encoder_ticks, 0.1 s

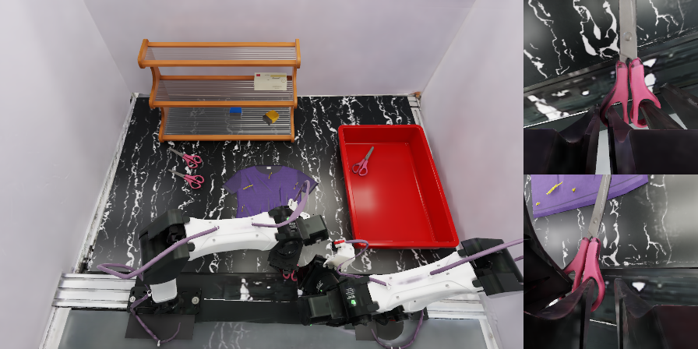R joints 101 67 32 -39 53 109, 74 -69 76, 76 30 -58, -4 -87 -50, 21. L joints -72 103 77 -59 -3 -54, 82 -15 76, 9 -8 -99, -31 -95 5, 8. Camera -142 32 947, 51 2 -86, 2 -100 -1
3199,2811,2407,1602,2655,3291,21,1226,3222,2928,1379,2008,1435,8

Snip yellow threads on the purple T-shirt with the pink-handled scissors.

3192,2814,2407,1603,2648,3279,21,1226,3222,2928,1379,2008,1435,0
